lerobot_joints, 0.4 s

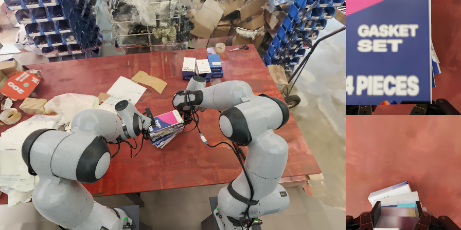R joints 0 22 16 -122 15 140 75, 538 -112 76, -9 24 -97, -95 -31 1, 60. L joints -31 8 10 -143 -30 157 77, 462 112 80, 7 -22 -97, -95 -30 0, 58. Camera -97 -13 1090, 56 -4 -83, -10 -100 -2
{"right_j1.pos": -0.1, "right_j2.pos": 21.5, "right_j3.pos": 15.9, "right_j4.pos": -121.5, "right_j5.pos": 15.0, "right_j6.pos": 140.2, "right_j7.pos": 74.5, "right_grip.pos": 67, "left_j1.pos": -31.0, "left_j2.pos": 7.9, "left_j3.pos": 9.9, "left_j4.pos": -143.3, "left_j5.pos": -29.9, "left_j6.pos": 156.6, "left_j7.pos": 77.5, "left_grip.pos": 65}

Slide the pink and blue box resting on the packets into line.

{"right_j1.pos": 1.9, "right_j2.pos": 22.1, "right_j3.pos": 17.6, "right_j4.pos": -120.0, "right_j5.pos": 14.8, "right_j6.pos": 138.8, "right_j7.pos": 72.3, "right_grip.pos": 66, "left_j1.pos": -33.5, "left_j2.pos": 2.3, "left_j3.pos": 8.6, "left_j4.pos": -148.7, "left_j5.pos": -29.8, "left_j6.pos": 160.0, "left_j7.pos": 68.4, "left_grip.pos": 65}
